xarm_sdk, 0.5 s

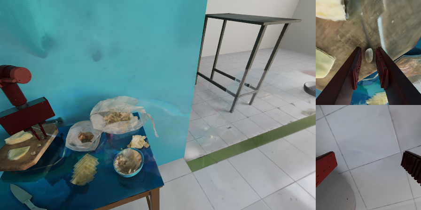R 374 -379 -426, 23 3 -97, 1 -100 -3, 92. L 797 525 73, 0 0 -100, 76 -65 0, 19. Base. Camera 322 1 567, 82 0 -57, 0 -100 -1
right.set_servo_cartesian([374.1, -379.4, -426.0, -178.2, -13.5, 0.0])
right.set_gripper_position(850)
left.set_servo_cartesian([797.4, 525.4, 72.6, 180.0, 0.3, 49.5])
left.set_gripper_position(175)
base.move(0.0, 0.0, 0.0)

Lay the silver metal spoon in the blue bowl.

left.set_servo_cartesian([794.9, 507.2, 132.9, 178.8, 5.6, 55.7])
